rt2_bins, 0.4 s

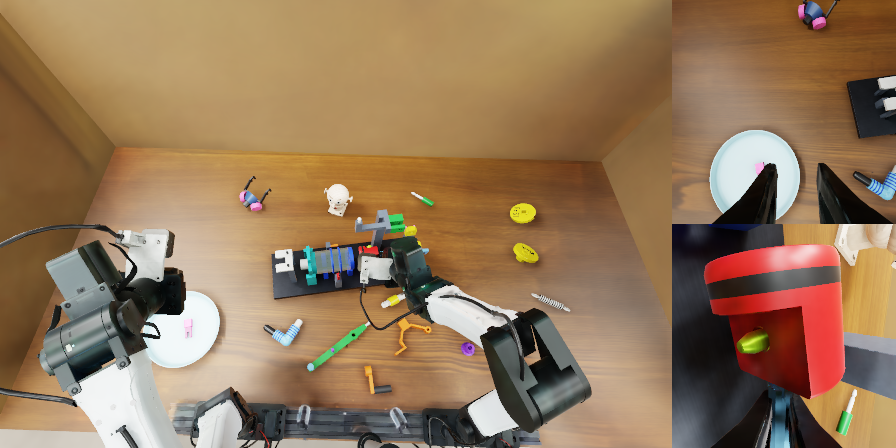R 387 -84 64, 69 22 -69, 71 -1 70, 11. L 224 338 312, 63 6 -77, 3 -100 -5, 24. Camera 12 40 895, 49 1 -87, 3 -100 0

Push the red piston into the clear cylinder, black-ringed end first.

0 128 130 127 126 128 124 255 128 128 128 128 128 128 190
